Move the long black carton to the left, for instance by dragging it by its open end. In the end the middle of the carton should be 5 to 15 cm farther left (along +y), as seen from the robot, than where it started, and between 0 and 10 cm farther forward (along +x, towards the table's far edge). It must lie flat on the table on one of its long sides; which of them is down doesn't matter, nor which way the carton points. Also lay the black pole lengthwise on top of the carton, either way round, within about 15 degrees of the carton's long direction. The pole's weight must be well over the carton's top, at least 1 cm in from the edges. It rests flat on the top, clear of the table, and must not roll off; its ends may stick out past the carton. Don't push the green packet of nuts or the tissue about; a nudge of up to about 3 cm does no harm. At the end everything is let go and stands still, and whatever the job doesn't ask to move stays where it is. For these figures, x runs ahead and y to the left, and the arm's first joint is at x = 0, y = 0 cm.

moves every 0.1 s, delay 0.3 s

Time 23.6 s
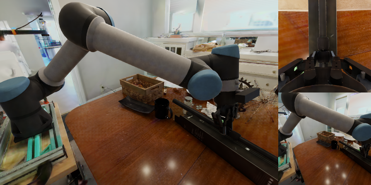C526 R576593344511597478412500453032

hold
R501498501
R501498501
hold
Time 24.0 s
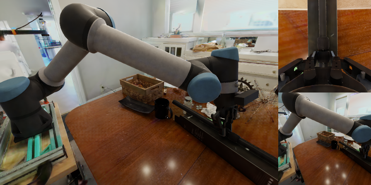C526 R576594344511597478412499453032

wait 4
R501499499500500500527
R501499499500500500527
R500499500500500500527
R499500500500500500518
R499495500500500500507
R500489500
